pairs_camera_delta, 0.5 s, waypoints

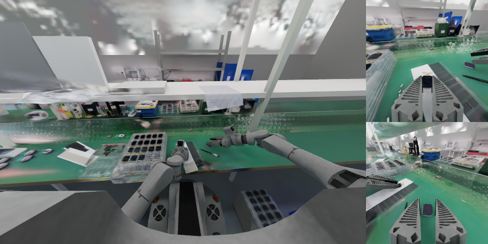R 213 149 806, -66 18 73, 62 -41 67, 51. L 2 202 772, 12 2 99, 99 7 -12, 30. Base. Camera 594, -1 -86 -52

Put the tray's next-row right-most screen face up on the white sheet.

R: position x=+5 y=+9 z=+2 rotation rx=+0.1 ry=-0.7 rz=-0.3 grip=+1 | L: position x=-1 y=+0 z=+1 rotation rx=+0.1 ry=-0.1 rz=+0.0 grip=-5 | base forward=+0 left=+0 turn_left=+0.0
